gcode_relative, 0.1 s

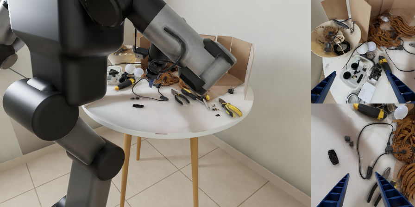R 311 -59 110, 24 41 -88, 94 12 31, 54. L 332 312 193, 77 -23 -59, -26 -97 3, 101. Camera -418 -636 525, 69 54 -49, 62 -79 0

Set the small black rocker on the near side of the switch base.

T1 G91 G1 X0.5 Y3.1 Z-0.6 A-1.0 B-0.1 C0.9 S52.6
